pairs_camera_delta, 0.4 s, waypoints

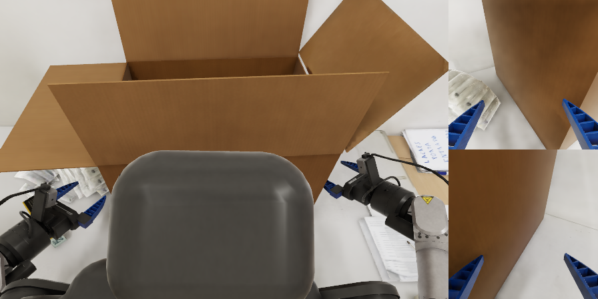R 346 70 919, -51 -37 78, 84 -40 36, 102. L -385 124 815, 45 -50 75, 89 34 -31, 101. Camera 933, 1 -67 -75

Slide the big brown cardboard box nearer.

R: position x=-4 y=-3 z=+5 rotation rx=-0.4 ry=-0.5 rz=-0.5 | L: position x=-1 y=-3 z=+25 rotation rx=+0.0 ry=-0.7 rz=-0.1 grip=+1
